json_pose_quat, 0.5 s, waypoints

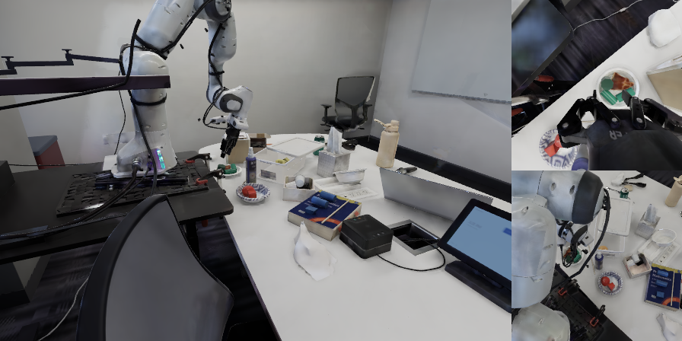R 341 250 115, -30 14 -94, 69 72 -11, 63. Camera -42 -1002 580, 37 84 -39, 92 -40 0
{"arm": {"position": [0.341, 0.250, 0.115], "rotation": [0.170, -0.375, -0.911, -0.008], "gripper": 0.063}}

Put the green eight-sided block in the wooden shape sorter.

{"arm": {"position": [0.323, 0.259, 0.059], "rotation": [0.172, -0.388, -0.905, -0.011], "gripper": 0.062}}
